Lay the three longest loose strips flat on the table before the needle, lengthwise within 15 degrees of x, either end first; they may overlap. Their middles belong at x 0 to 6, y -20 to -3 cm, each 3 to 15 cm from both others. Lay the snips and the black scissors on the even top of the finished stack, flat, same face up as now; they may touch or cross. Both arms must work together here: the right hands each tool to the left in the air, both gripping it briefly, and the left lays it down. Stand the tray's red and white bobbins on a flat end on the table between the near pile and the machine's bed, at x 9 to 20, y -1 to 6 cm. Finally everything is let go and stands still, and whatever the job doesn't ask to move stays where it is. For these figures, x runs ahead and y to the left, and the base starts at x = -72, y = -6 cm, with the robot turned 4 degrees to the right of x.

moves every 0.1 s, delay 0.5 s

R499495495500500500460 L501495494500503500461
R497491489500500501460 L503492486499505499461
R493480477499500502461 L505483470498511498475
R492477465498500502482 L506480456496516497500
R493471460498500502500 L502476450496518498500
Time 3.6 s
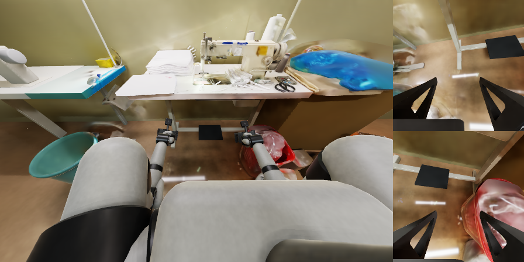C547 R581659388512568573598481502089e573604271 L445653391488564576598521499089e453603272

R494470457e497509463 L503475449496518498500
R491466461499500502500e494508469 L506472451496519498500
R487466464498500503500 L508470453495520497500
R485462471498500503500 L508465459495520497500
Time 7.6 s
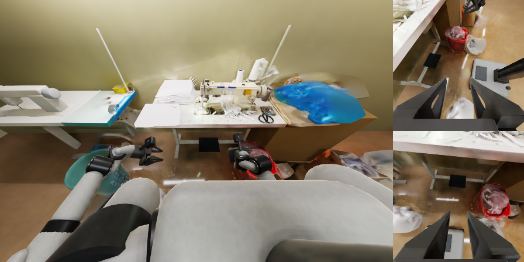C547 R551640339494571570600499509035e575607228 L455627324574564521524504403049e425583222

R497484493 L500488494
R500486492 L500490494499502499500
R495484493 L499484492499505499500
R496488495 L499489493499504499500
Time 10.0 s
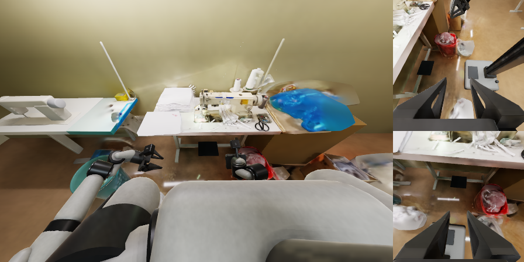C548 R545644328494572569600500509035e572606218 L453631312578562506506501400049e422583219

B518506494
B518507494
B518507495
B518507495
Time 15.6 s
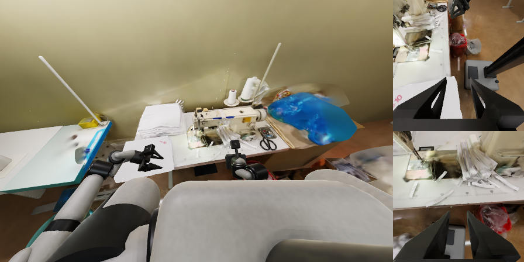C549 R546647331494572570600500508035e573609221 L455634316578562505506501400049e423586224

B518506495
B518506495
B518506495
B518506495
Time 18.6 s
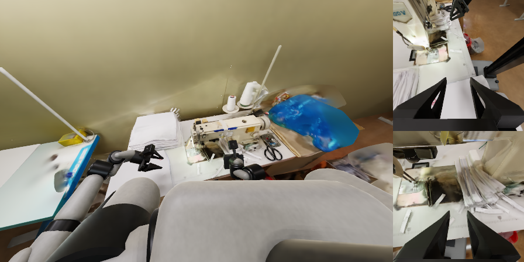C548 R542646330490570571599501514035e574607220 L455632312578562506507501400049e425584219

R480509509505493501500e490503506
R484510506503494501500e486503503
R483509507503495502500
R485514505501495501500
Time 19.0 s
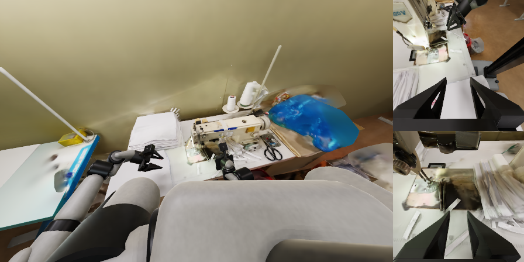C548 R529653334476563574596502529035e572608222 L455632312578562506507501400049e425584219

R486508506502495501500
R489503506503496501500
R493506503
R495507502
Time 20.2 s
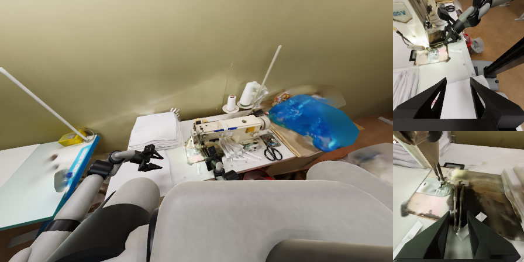C548 R516665340463555575590500544035e568610230 L455632312578562506507501400049e425584219

R500503499e496500498
R501502500
R502502499
R501502499
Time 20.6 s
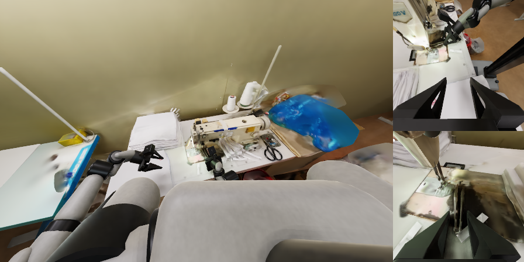C548 R515665340463554575590500544035e568610230 L455632312578562506507501400049e425584219

hold
hold
R501500499499500500465
R501499499499500500465
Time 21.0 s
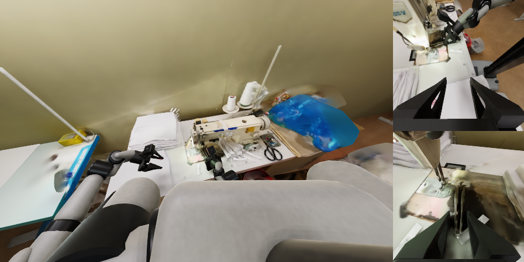C548 R515665341462554575589500545035e567610230 L455632312578562506507501400049e425584219

R498498498499500501479
R498499498500500500482
R498500498500500500482
R499499499500500500482
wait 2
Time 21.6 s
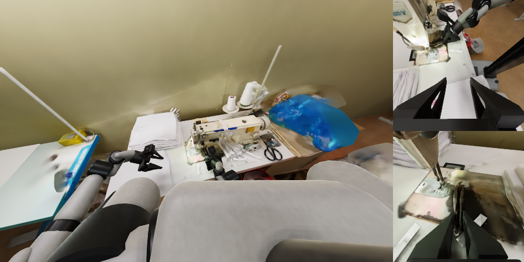C548 R515665341462554575589500545018e567610230 L455632312578562506507501400049e425584219

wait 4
R499494499
R500489499
R502481494500497500490
R505476491500495500490
R506483480500489501490
R508492470500484501490
R510499466500481499490 Le496494501
R507496468501480500490 Le495494501
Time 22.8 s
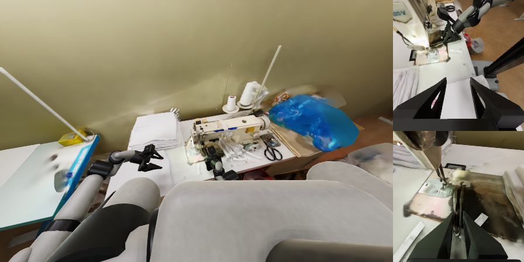C548 R515663340462555574589500545018e568609229 L455632312578562506507501400049e425584219

R495488477501480500490
R487484484501480500490
R477479491501479501490
R476476496502479500490e521489530
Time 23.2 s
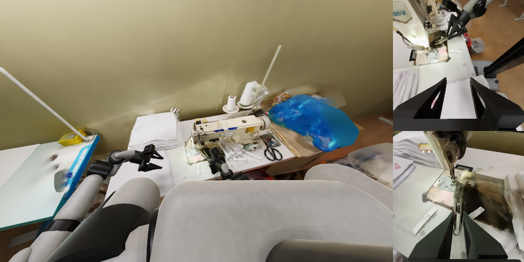C548 R517658330450555566580501560018e579606224 L455631311578562506507501400049e425584219

R476476496503480500490e519489533
R478477496502480499490
R477478495501480499490
R476478495502480500490
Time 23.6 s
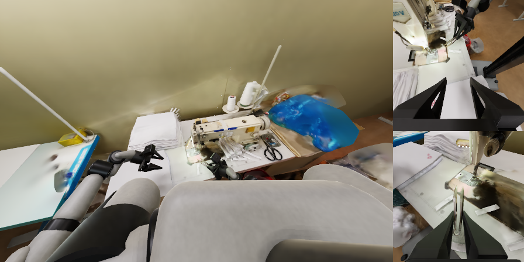C548 R514655319432555549560503580018e591600225 L455632311578562506506501400049e424583219

R476478496502480500490
R476478496502480500490e501492535
R477478497502481500490e499492535 L503498499
R478479498502481500490 L505497498
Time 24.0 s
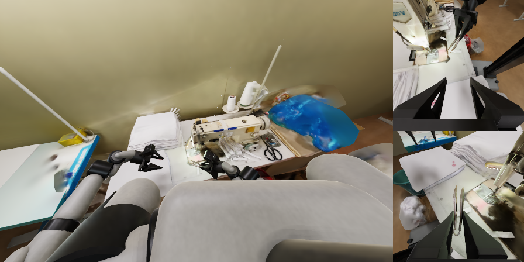C548 R502646314420555524530503595018e597597238 L455632311578562506507501400049e424582219

R483483500502486500490 L517492494
R488487501502491500490 L529488490
R495494502502496500490 L533495490499500499500
R498497502 L528504493
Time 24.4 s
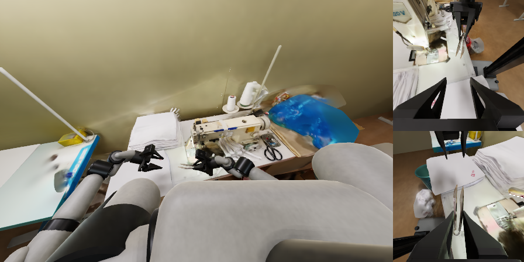C548 R492639309416554500502502600018e597595249 L455632311578562506507501400049e424582218

R500499502 L521505496
R500498502 L517507498
R500498502 L513509499e505506500
R500498502 L511508499e506507500
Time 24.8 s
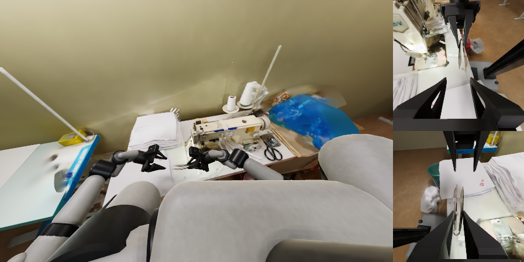C548 R487634308417554489488502599018e596594256 L462629309578562506506502400049e425582216

R500498502e503495506 L510503502
R500498501e503495506 L509503501
R500498502 L507502501
L506502501
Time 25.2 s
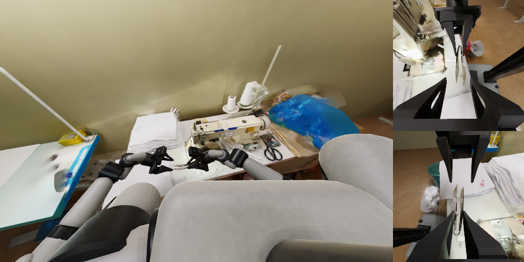C548 R487634309417554489488501599018e595594256 L470631308579561507507501400049e425583215

L507503501
L508504501e505506501
L505502501e506506500
L503498501
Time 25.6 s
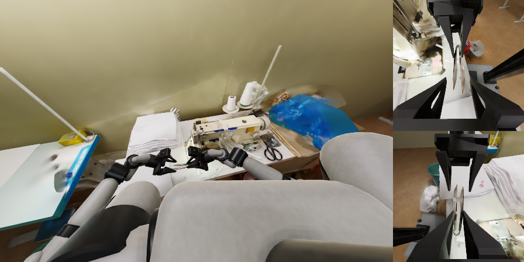C548 R486634309417555489487500599018e596593257 L473634308579561506507501400049e427585215

L502498500
L502499499
L503499499
L503499498
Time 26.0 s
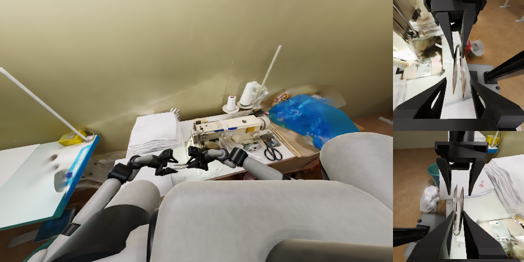C548 R486634309417554489487500599018e596593257 L475636308578562507508501400049e427585216

L502498499
hold
hold
hold
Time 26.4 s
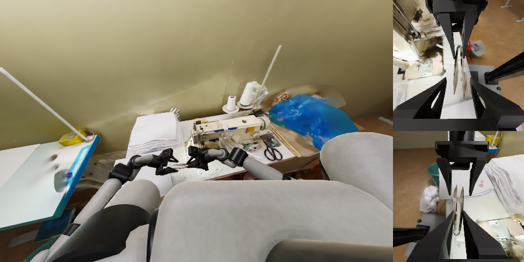C548 R486634309417554489488500599018e596593258 L475635309578562507508502400049e428586216

L500500500500500500460
L500500500500500500460
L500499500500500500466
L500499500500499500476
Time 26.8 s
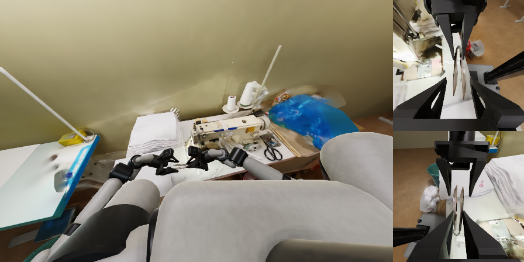C548 R486634309417554489487500599018e596593258 L475635309578562506507501400049e428586216

L500499500500499500476
L501499500500499500476
hold
hold
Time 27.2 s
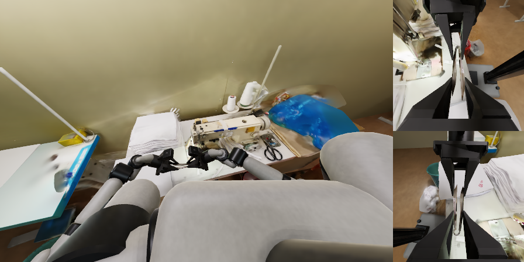C548 R486634310417554490488500599018e596593258 L476635308578562506507501400025e428586216

hold
hold
hold
hold
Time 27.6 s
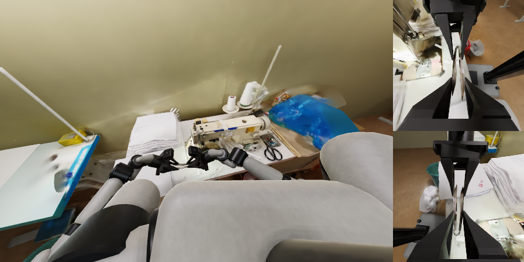C548 R486634309417555490488500599018e596593258 L476635308578562506507500400025e428587216

R500499500500500500526
R500499500500500500526
R500499500500500500522
R501499500500500500505 L498501500
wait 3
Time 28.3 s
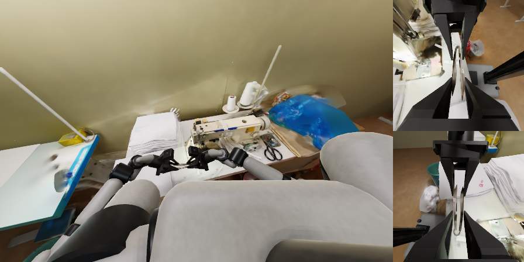C548 R486634309417555490488500599030e596593258 L476635308578562506508501400025e428587215

hold
R502499500
R510498501
R518495503
R529496507500504499500 L498499500
R534500507499507498500 L495499501
R529503505499507498500 L495499501500499500490
R529504506499509498500e520481495 L488496502500497499490e507504495
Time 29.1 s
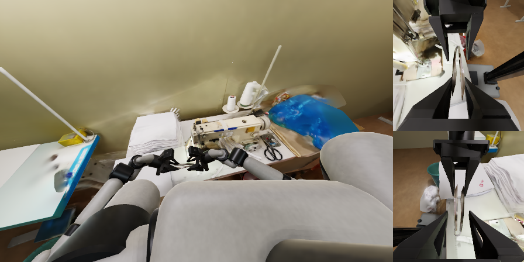C548 R487634309417554489487500599043e597592257 L476635308578562506508501400025e428587215

R532504508499511499500e521478495 L480494504500494499490e509505493
R539507511499512497500 L475496505500493499490
R525504509500508497500 L487498501499496499490
R521504503499507498500 L483497502499495499490
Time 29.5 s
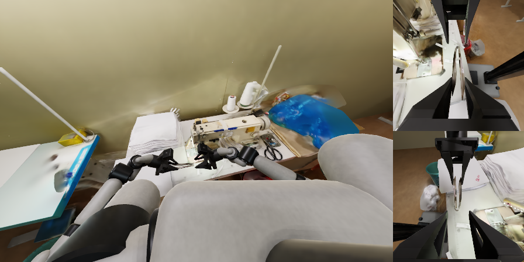C548 R498633311417556493493502600043e604588255 L475636309578563507509501400025e428587215

R527503507498511499500 L474495504500492499490
R538507510499513497500e518473498 L466495507500490500490
R524506505499508497500e512478503 L481498502499495499490
R525505505499507497500 L484499505499494499490
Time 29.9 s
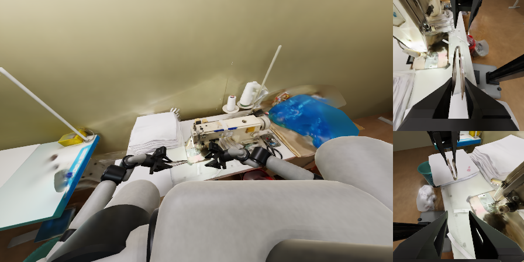C548 R511635315418558504507503600043e611580252 L467634311577562514517501401025e431588213

R532504511499511497500 L480498510499491499490
R540507511499513496500 L474498514500488500490
R524506505499508498500 L484497511501492500490e507507503
R524506505499508498500 L487498512500492500490e508508504
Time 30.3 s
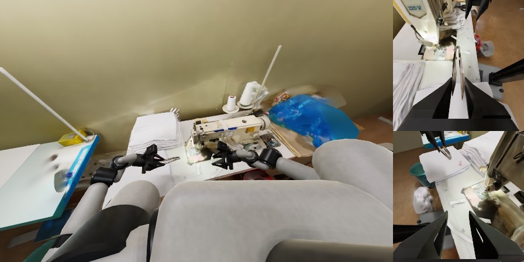C548 R521636317420559513520506598043e616574250 L456633313575562523527502404025e432589212

R531505509499511498500e507478504 L484500515500490500490
R540508510498512496500e508474505 L481501518500488500490
R528505508499508496500 L488502512500491500490
R526502510501508497500 L488502512500492500490
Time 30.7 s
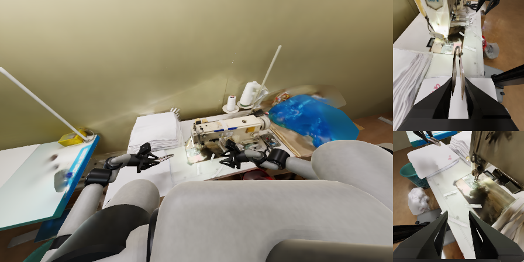C548 R532638320424561522533506594043e620566250 L448633317572562531538501408025e433590213

R532504511500511498500 L484502516500489500490
R542508512499513496500 L480502519500487501490e509510511
R527506506499508497500 L489500513500492500490e509509508
R525504506499508497500 L490500513500492499490
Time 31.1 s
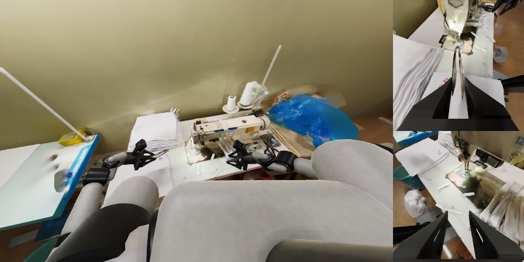C548 R543641322429564529545509589043e622559250 L442633322567562540551501414025e435593215

R532504509499511497500 L485502515500490500490
R541507511499513496500 L481503519500487501490
R527505507499508497500 L488501512500492500490
R525504507499508498500 L489500512501492500490
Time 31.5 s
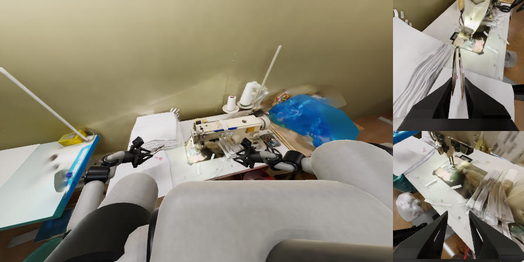C548 R555642326435566538557508582043e624554251 L436634328561562550562501422025e437595217

R532504509499511498500 L484501516500489500490
R542506511499513496500 L481503519500487500490
R527504507499508496500 L488500513501492501490
R525503507499508497500 L489500512500492500490
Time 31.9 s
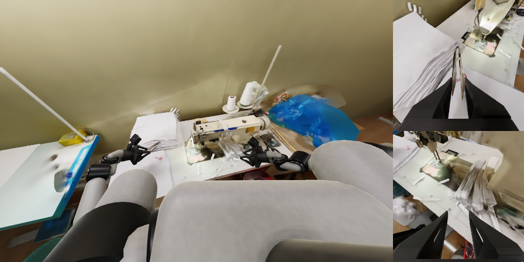C548 R566644329443568545567508574043e625551251 L430635333554562557573501431025e438597221

R532504509499511497500 L485502515500490500490
R542506511499512496500 L481502519500488501490
R527503508499508497500 L488500513500492500490
R525502508500508497500 L488499513500492500490
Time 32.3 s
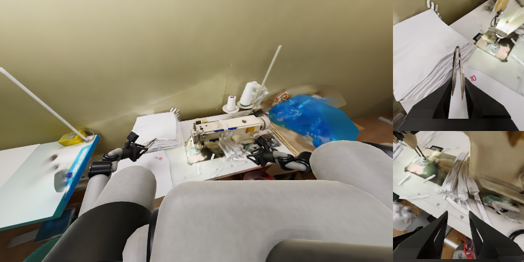C548 R577646332451571551577508564043e625549251 L423636339545561565582501442025e439598225

R531502509499511497500 L484502515500489500490
R541504511499513496500 L481502518500487500490
R526502508499508497500 L489500512500492500490
R524503507499508498500 L488499513500492501490
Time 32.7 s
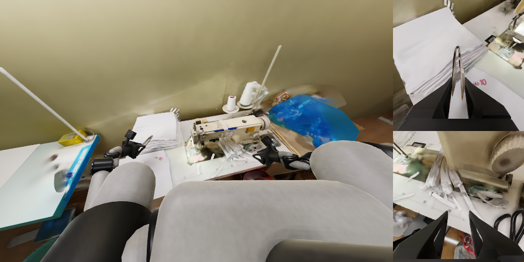C548 R589649334460573555585508553043e625549251 L417637344536561570589501454025e440600229

R531505508498511498500 L484502516500489501490
R540506510498513496500 L481502518500488500490
R526502508499508497500 L489499513500493500490
R523502507499508498500 L488499515500492501490
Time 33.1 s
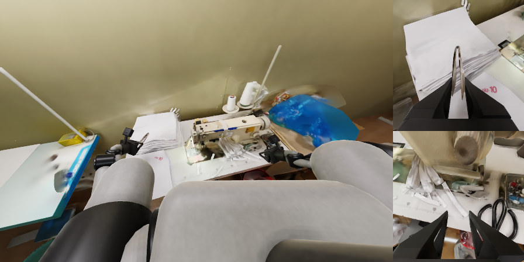C548 R600650337469575559591505541043e625549252 L411638349526561575594501467025e441601234

R531505508498511498500 L484503519500490500490
R537505509498512497500 L483504520500489500490
R524503507499508498500 L487505520501493501490
R513501505500505499500 L492507520501496500490
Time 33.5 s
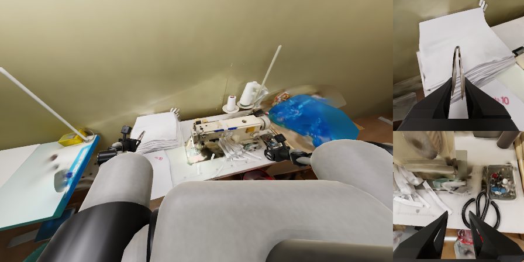C548 R612652340479577560596504528043e625551252 L405639354515561578598501481025e442602241

R510501503499504499500 L494507517
R510501501499503498500 L494503515
R508499502500503498500 L495500513501499502490
R506499502 L497501510
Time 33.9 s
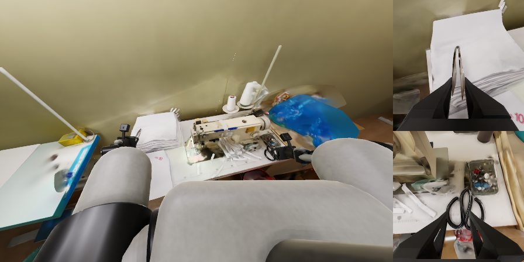C548 R623653343489578561599502516043e624554252 L398641361504561579600501494025e443601248

R504499502 L500503508
R503499501 L499504506
R503499500 L499503505
R503499500 L499502506
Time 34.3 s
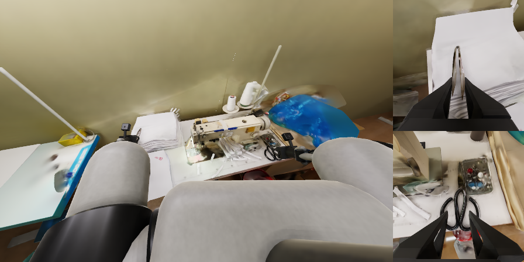C548 R626654344492579561599501512043e623556253 L395645366502562579600500497025e443599255

R503499501 L500500505
R502499500 L500500503
L500499503
L500498502
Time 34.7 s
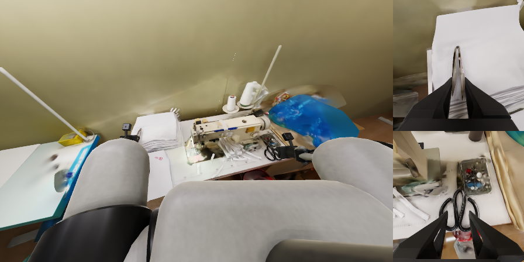C548 R626654344492579561599501511043e623556253 L395647368501562579600500498025e443598258

L500497503
L500497503
L500496503
L500497502
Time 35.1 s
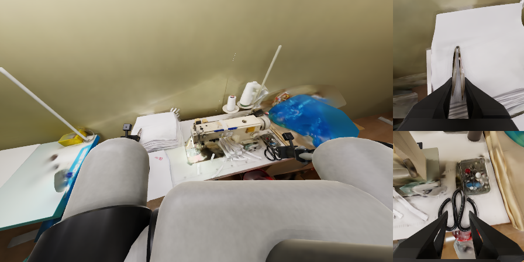C548 R627654345493579561599500510043e623556253 L395649369501562579600500498025e443598259

hold
hold
R499506501 L500498500500500500526
R499512501 L500499500500500500526
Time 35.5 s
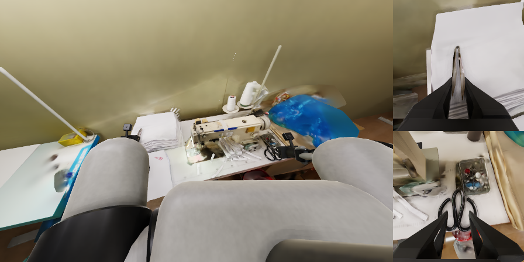C548 R627654345493579561599500510043e623556253 L394649369501561579600501498025e443598260

R498521502 L500497499500500500522
R497523503 L500495498
R495518502 L500495498
R495510502 L500494494
R499505503 L499492492
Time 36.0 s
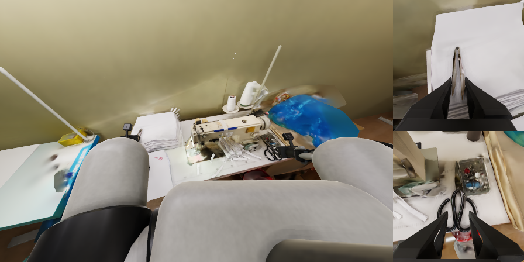C548 R627655345494579561600500509043e623558253 L395649369501561579600501498037e443598260

R501503502 L498490493
R499503502 L499491494
R498503501 L501494494
R499502501 L501496494
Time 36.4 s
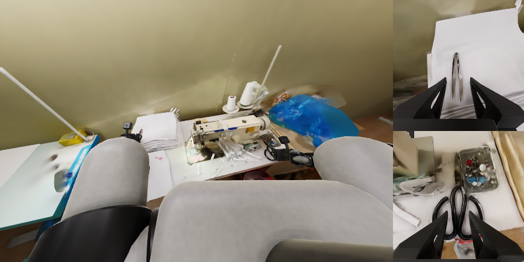C548 R627663345494579561600501509043e620566253 L395646370501560580600502497049e443598259

R500501501 L500495494
R500502500 L500494494
L500495495
L501498496
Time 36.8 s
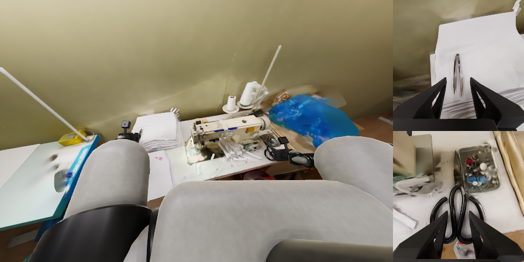C548 R627665346494579561600500509043e619568253 L395642369500561580600503498049e443599257

R499501501 L502501496
L501501497
L501501497
R499501499 L501501497
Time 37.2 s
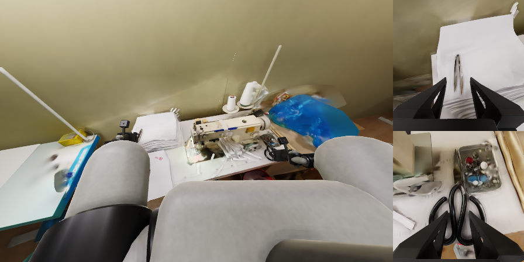C548 R627666346494579561600500509043e619568254 L395640368500561580600503498049e443599256

R499501499 L500501497
hold
hold
hold
